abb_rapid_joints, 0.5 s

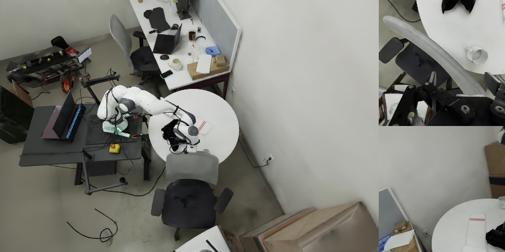R joints -14 38 -21 -79 13 113 17, 628 -348 371, -2 2 -100, 79 61 -1, 88. Camera 574 -957 1971, 3 45 -89, 100 -6 0
MoveAbsJ [-13.6,37.5,-21.0,-79.0,13.2,113.3,16.7], vmax, fine, tool0;
g_MoveTo 87.8;

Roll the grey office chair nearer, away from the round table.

MoveAbsJ [-13.6,41.6,-20.0,-82.5,14.6,121.9,15.8], vmax, fine, tool0;
g_MoveTo 88.2;
